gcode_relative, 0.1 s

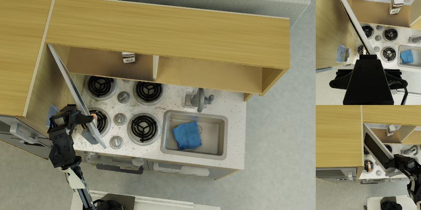R 251 96 432, 50 8 -86, 15 -99 -1, 0. Camera 53 -149 1249, 30 4 -95, 14 -99 0

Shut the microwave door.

G91 G1 X10.1 Y-11.1 Z0.2 A0.2 B-0.4 C-1.0 S0.0
